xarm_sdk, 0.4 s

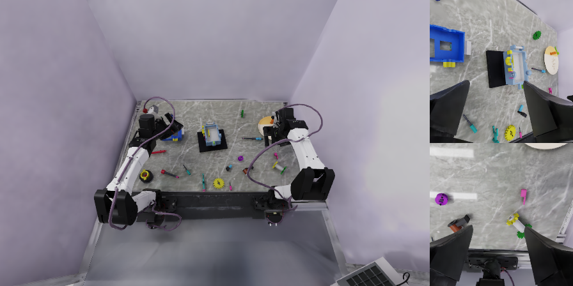R 272 -320 164, 39 -1 -92, 5 -100 3, 81. L 338 209 228, 83 -33 -46, 1 -80 60, 86. Camera -196 22 937, 53 -3 -85, -2 -100 2
right.set_servo_cartesian([271.7, -319.7, 163.8, 178.4, -23.1, 3.2])
right.set_gripper_position(800)
left.set_servo_cartesian([338.4, 208.9, 227.8, 127.3, -41.1, 41.6])
left.set_gripper_position(850)

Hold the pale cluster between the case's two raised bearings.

right.set_servo_cartesian([244.2, -350.6, 143.6, 175.4, -5.5, 19.5])
right.set_gripper_position(794)
